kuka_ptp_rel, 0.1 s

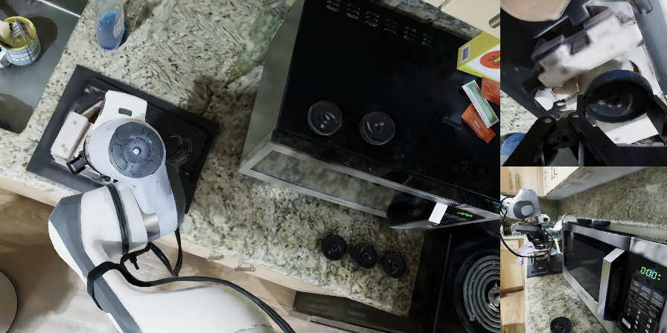R joints 8 27 14 -100 -1 146 -13, 688 273 112, 27 20 -94, -56 83 1, 62. Camera 452 208 1006, 21 -25 -95, -5 -97 24

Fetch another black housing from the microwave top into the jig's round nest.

PTP_REL {A1 0.10, A2 -0.01, A3 -0.08, A4 -0.04, A5 0.04, A6 0.04, A7 -0.02}
GRIP(21.8)
